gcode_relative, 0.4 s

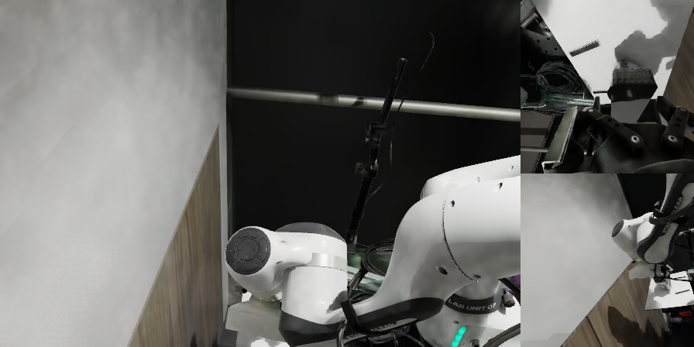R 340 18 138, -14 -53 -83, 98 -20 -4, 88. Camera 311 770 976, 9 -80 -59, -99 -11 0

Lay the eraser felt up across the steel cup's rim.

G91 G1 X3.3 Y13.4 Z32.9
